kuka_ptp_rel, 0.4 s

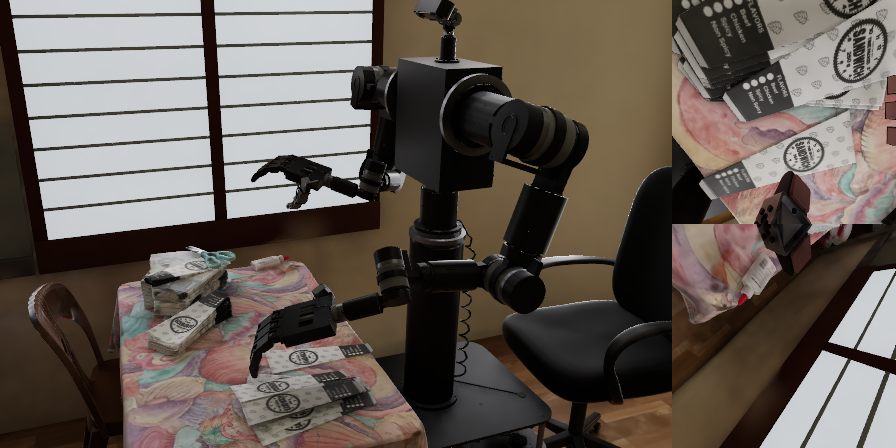R joints 95 -78 -132 -109 -90 86 63, 353 -473 239, 93 1 -38, 1 -100 0, 117, tips -37 84 167, 68 210 227, 65 238 202, 65 257 170. L joints 70 88 92 76 132 37 31, 506 253 84, -3 -96 -29, -69 -19 70, 117, tips -33 -92 163, 55 -217 211, 50 -244 186, 47 -261 153. Camera 947 1677 957, -32 -88 -34, -94 34 0

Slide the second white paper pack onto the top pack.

L: PTP_REL {A1 -0.20, A2 -1.76, A3 0.30, A4 -1.44, A5 -3.20, A6 -0.71, A7 1.80}
L: GRIP(117.0)
